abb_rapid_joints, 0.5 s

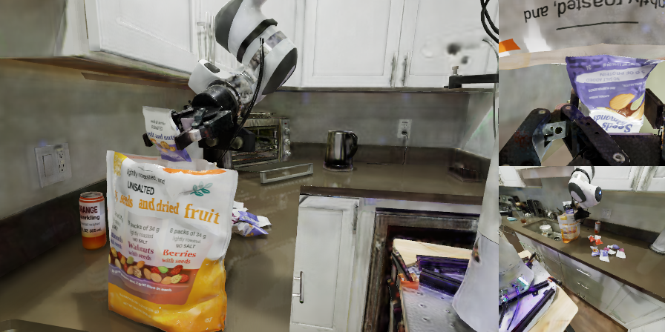R joints -20 3 12 -132 76 104 -132, 524 154 306, 15 93 -35, -99 16 1, 65. Camera 236 527 366, 35 -91 -21, -93 -36 1
MoveAbsJ [-20.3,3.5,11.7,-131.6,75.8,104.2,-132.0], vmax, fine, tool0;
g_MoveTo 64.6;

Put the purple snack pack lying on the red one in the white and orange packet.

MoveAbsJ [-20.5,4.4,11.9,-130.5,75.7,104.2,-131.9], vmax, fine, tool0;
g_MoveTo 24.9;
